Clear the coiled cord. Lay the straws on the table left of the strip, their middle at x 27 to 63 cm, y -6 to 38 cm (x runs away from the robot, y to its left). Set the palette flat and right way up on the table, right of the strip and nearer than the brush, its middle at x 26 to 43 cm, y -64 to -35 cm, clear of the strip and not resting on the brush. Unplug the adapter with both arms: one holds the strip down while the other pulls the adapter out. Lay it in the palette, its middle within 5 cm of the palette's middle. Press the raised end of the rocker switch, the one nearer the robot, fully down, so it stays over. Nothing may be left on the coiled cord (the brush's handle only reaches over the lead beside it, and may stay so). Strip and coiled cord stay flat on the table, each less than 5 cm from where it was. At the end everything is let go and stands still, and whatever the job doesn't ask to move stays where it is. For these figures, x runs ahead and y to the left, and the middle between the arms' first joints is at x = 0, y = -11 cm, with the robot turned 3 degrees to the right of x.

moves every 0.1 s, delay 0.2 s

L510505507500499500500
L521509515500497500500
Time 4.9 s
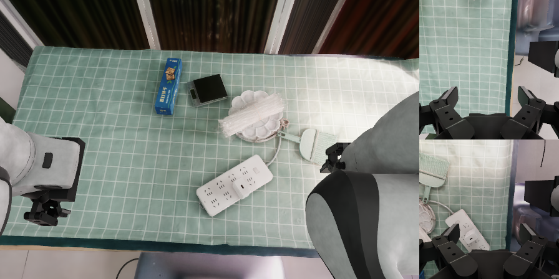C567 R551640279499600499498499400085e551555161 L425636281499600504498504400085e425556160

L540518528499494500500
L558528539498492499500
L570535549496491498500
L575538554495490498500
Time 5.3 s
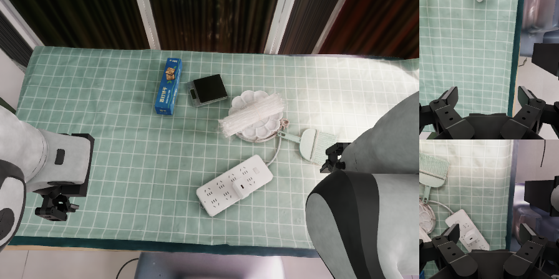C567 R551640279499600499498499400085e551555161 L430637285498600507501507400085e426554163

L576539557495490497500
L576539559495489497500
L576539558495489497500
L576538558495489497500
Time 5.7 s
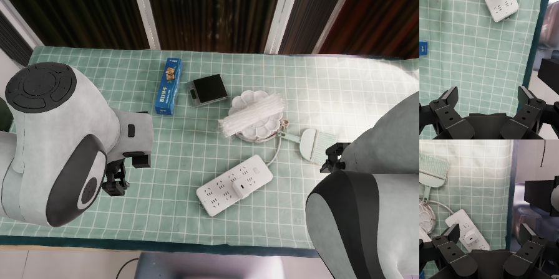C567 R551640279499600499498499400085e551555161 L450646298497600507509507401085e429549182

L575538558495489497500
L573538558496490499500
L571538559497490500500
L572539560497490500500
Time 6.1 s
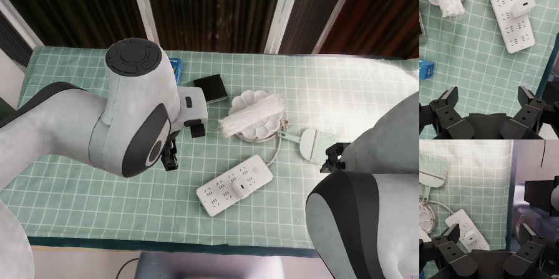C567 R551640279499600499498499400085e551555161 L472655313500600504519504402085e433548207

L573539560497490500500
L573540560498490501500
L572540559498490501500
L571540559497489502500
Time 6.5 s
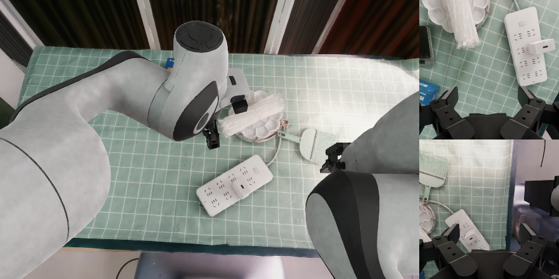C567 R551640279499600499498499400085e551555161 L493664328501600503529503404085e438556230

L569539559497489502500
L567539560498489502500
L557535554499491503500
L547531546499493503500
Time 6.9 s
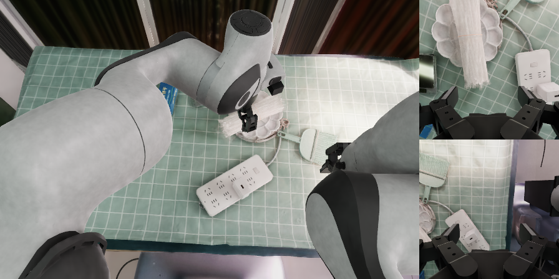C567 R551640279499600499498499400085e551555161 L514673342502600501538500407085e447570249

L529522533500495503500
L514513522500496503500
L503507514501497503500
L497502509501498504500
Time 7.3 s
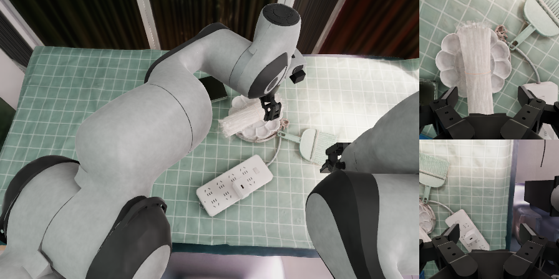C567 R551640279499600499498499400085e551555161 L528681352503600499543498410085e457587259

L496502506501498504500
L497503504501499504500
L499505503
L501505502
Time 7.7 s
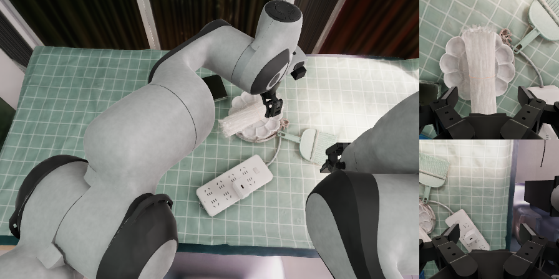C567 R551640279499600499498499400085e551555161 L528681355502600499544499410085e458590261

L501505501
L500502501
hold
L499498501
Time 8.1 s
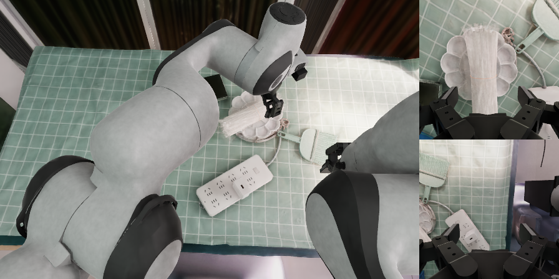C567 R551640279499600499498499400085e551555161 L529683355499600500545500411085e459592261

L499498500
hold
hold
hold
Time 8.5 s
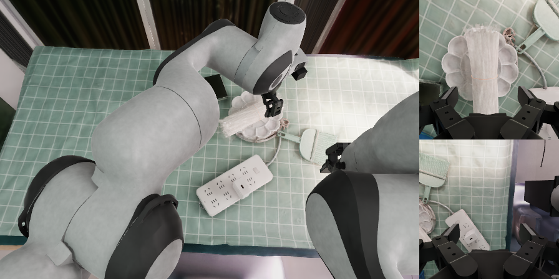C567 R551640279499600499498499400085e551555161 L529682356499600500545501411085e459592261

L499510499
L498521500499499500500
L497538502
L496551503500498499500
L498551505
L499545504
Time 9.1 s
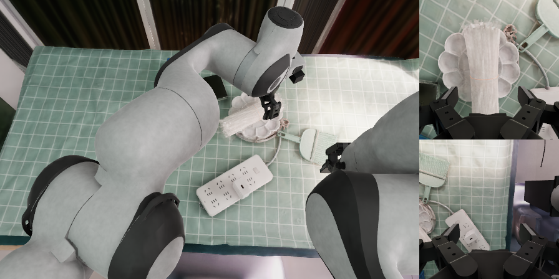C567 R551640279499600499498499400085e551555161 L528688355499600499545500411085e460594262

L500532503
L500521503
L501510504
L501503504
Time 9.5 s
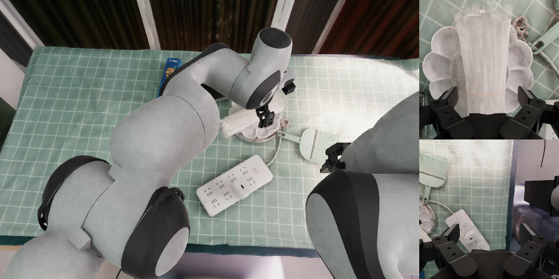C567 R551640279499600499498499400085e551555161 L527701356499600498546499411085e460600265

L502500504502500499460
L502500504502500499460
L502500503502500499460
L502500503502500499460
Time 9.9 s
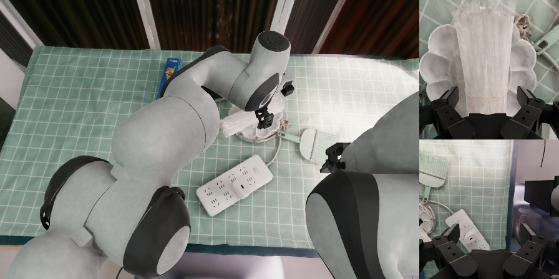C567 R551640279499600499498499400085e551555161 L526703356499600498546499411076e461601265

L501501502501500500460
L500502500501500500460
L500502499500500500460
L500502499500500500460
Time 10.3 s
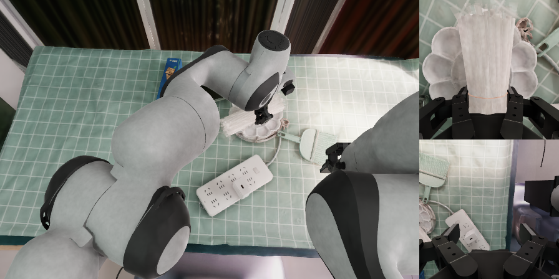C567 R551640279499600499498499400085e551555161 L527703357500600500546500411045e461601265

L500502499
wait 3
L500488499
L500474499
L493449496
L487425493
R501507510498505502460 L463422480
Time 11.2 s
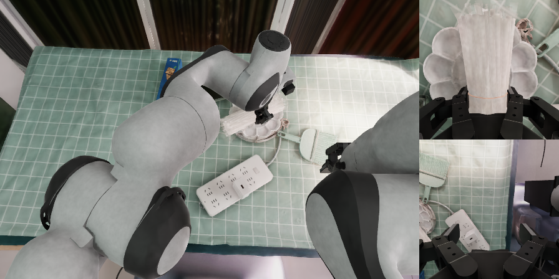C567 R551640279499600499498499400085e551555161 L527702357500600500546500411045e460600264

R502515521495511505460 L441429466
R503528540491521509460 L419453453497500500490
R505541557486528513461 L408474443496500499490
R508551570483533515476 L405488438496501498490
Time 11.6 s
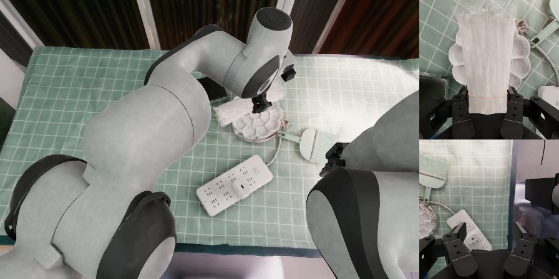C567 R551640281497600499493499400059e551554165 L520684357498600503547504412045e456587260

R509557578481535516488 L406494435496501497490
R510560582480535516500 L410494435497501497490
R509559582480536516500 L412491437498501497490
R508556581481536516500 L414490439498501497490
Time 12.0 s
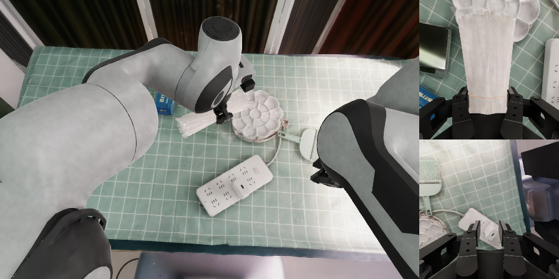C567 R552652297480597491464484408028e552548191 L492682346497600502547503412045e443569249

R508554580481535516500 L415489441499501497490
R507551577481535516500 L416489442
R507550576481535516500 L417490443
R507549575482535516500 L422502446
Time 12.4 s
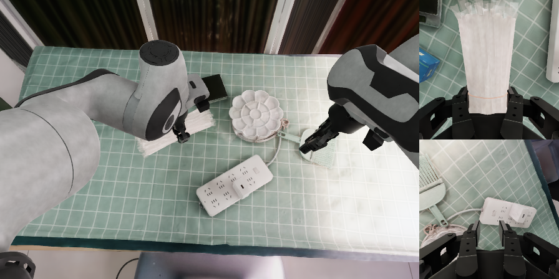C567 R554668319459590486438462432028e555553225 L466683332498600500547501412045e434558237

R507550575482534517500 L426514449
R507550574482534517500 L447537459
R507550574483533517500 L465557469
R505543565485528515500 L486559481
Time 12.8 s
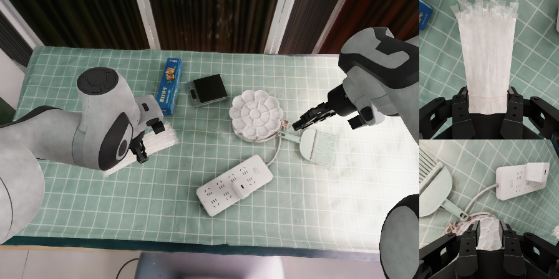C567 R556682339441580491426442465028e561567248 L441687319498600500547502412045e428553227

R503536556488523513500 L498557491499502498490
R500522537492514510500 L503539499498502499490
R498510523495508507500 L502521503
R497501512497504504500 L501507506
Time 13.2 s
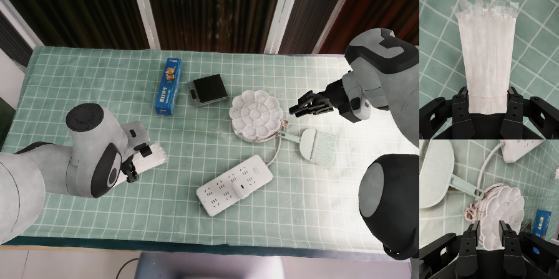C567 R558695356430572500429430495028e566583262 L434703311499600501548501412045e426555232

R497497507498502503500 L500498507
R497496504498501503500 L500496507
R497498502498501503500 L499496505
R498500502499501503500 L499498503
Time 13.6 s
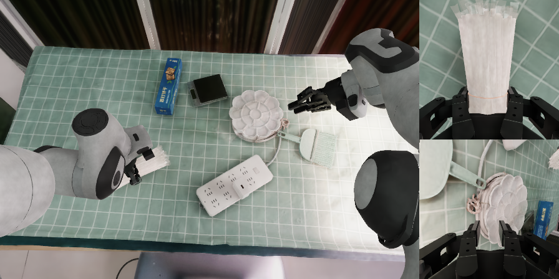C567 R558696360429570501430429499028e568587265 L435707312500600500548500412045e426558237

R499502502
R500504501
R500503501
R500502501
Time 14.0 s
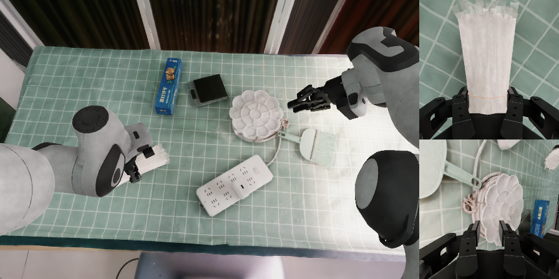C567 R558695360427568501432427501028e568588265 L435706313499600500547501412045e426558237

hold
hold
hold
hold
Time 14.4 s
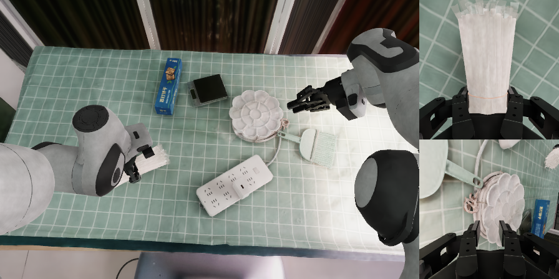C567 R558696361426568501432426501028e569589265 L434706313499600500546500411045e426558237

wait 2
R493509499 L500503500
R486518500 L500507500
R482523500 L500510500
R481525501500501499500 L501513500
R481522501 L501511501
R482517501501501497500 L501508503
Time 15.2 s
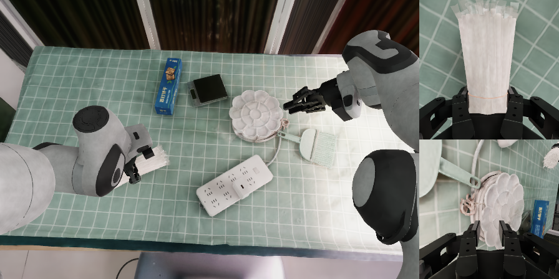C567 R554699361425566500434425501028e568590266 L434707312499600499547499411045e426558238

R488511501501501497500 L501505504502500499527
R493506500501501497500 L501503504502500499527
R498504499501501497500 L501502504502500499527
R500504498501501497500 L501502503502500499521
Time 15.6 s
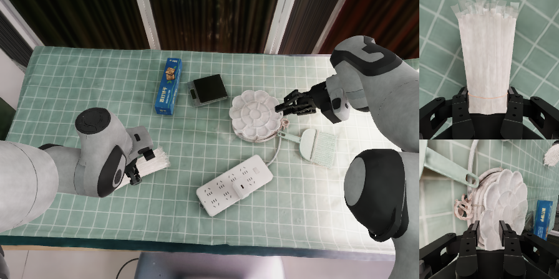C567 R549703362425566500434425501028e567592268 L434709312499600498546499411048e426559239

R501504498501501497500 L500502502501500500509
R500504498501501497500 L500503501
R499503497 L500502500
R499501496
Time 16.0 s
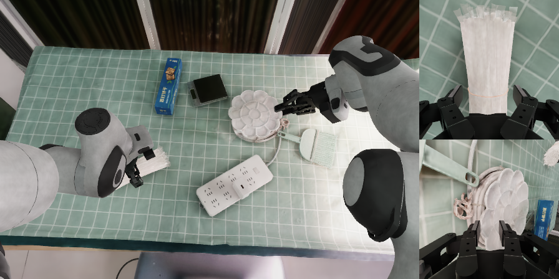C567 R549704362426567501433426501028e566592268 L435709313500600500546500411072e426559239

R499499496
R500496497
R501495498
R502496498
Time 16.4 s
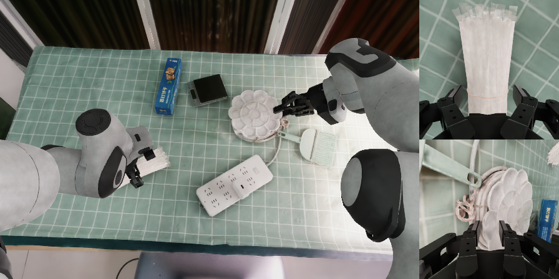C567 R548705362427568501432427502028e566592268 L435710312500600500546500411072e426559240

R502498499 L500488500
L500476499
L500456498
R499502500 L501437496
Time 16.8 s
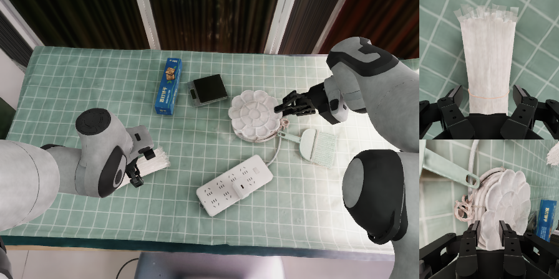C567 R549704361427568501432427502028e566591267 L435709313500600500546500411072e426559239

R499502501500500500472 L516428489501499498460
R499501501500500500472 L531428483502499496460
R500493501500500500475 L551447474502498494460
R500485501500500500490 L564468466501498494460
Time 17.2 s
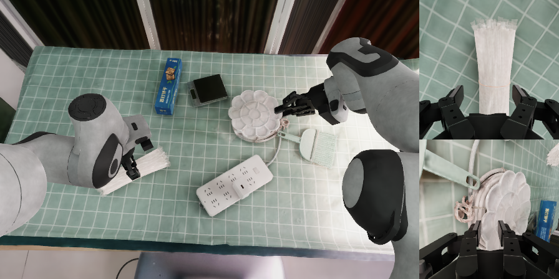C567 R549704361427568501432427501018e565590267 L435697316499600501546501411063e427555232

R505467495500500500494 L570485461501497494460
R510451488500500500494 L572494461501496494472
R524453468499500501494 L571496464501495494485
R536461450 L568495467502495493500
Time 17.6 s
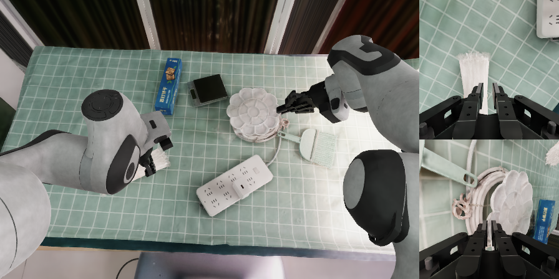C567 R549701362427569502431427500006e565588266 L453687311503600503546502411008e430551221

R545476434 L566494468502495493500
R550489426497498501494 L565493469503495494500
R550496423497498501494 L564494469502494494499
R548497425498498501494 L565494469502494494499
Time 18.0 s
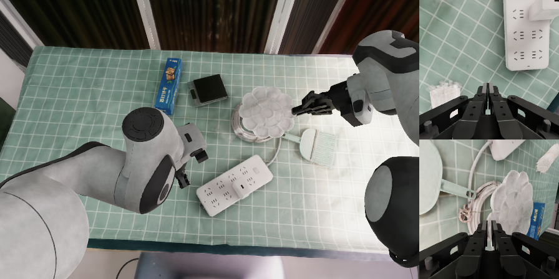C567 R560690351427569504431427501006e567578259 L475688304508600505547501412001e434551219

R546497427498498500494 L555496473501495494499
R544495429498497500494 L546498477501495495499
R544493430498497500494 L527499484500496496499
R544493431498497501494 L513501490499496497499
